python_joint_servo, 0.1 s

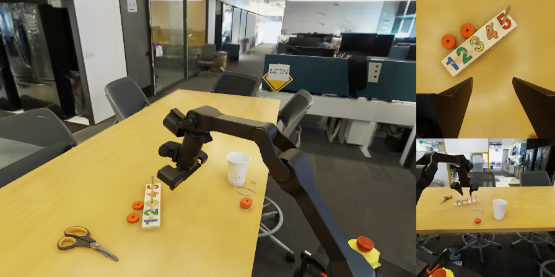R joints 1 132 127 -67 -5 -10, 518 28 106, 31 9 -95, 21 -98 -3, 58. Camera 35 457 559, 59 -69 -42, -75 -66 3
arm.servo_j([0.025, 2.302, 2.225, -1.178, -0.087, -0.170])
arm.gripper.move(0.058)

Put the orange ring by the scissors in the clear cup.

arm.servo_j([0.177, 2.431, 2.274, -0.978, -0.118, -0.235])
